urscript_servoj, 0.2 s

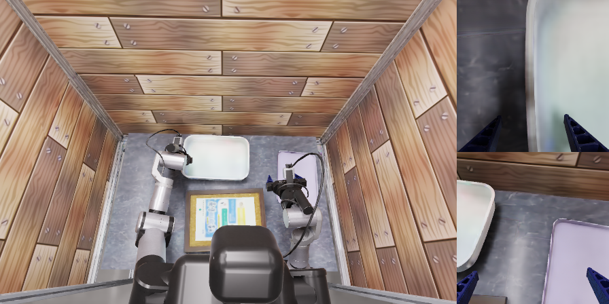R joints -11 -9 -7 -139 -14 88 -93, 439 -233 226, 81 9 -58, 14 -99 3, 103. L joints -50 21 -3 -60 19 74 82, 572 245 76, 45 -1 -89, -3 -100 0, 61. Camera 62 21 1270, 42 -1 -91, 1 -100 2
servoj([-0.1941, -0.1489, -0.1305, -2.4228, -0.2385, 1.5327, -1.6241]) # right
rq_move(0) # right
servoj([-0.8676, 0.3682, -0.0495, -1.0552, 0.3317, 1.2886, 1.4374]) # left
rq_move(105) # left

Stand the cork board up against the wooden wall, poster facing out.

servoj([-0.8664, 0.3627, -0.0529, -1.0338, 0.3286, 1.2690, 1.4408]) # left
rq_move(108) # left
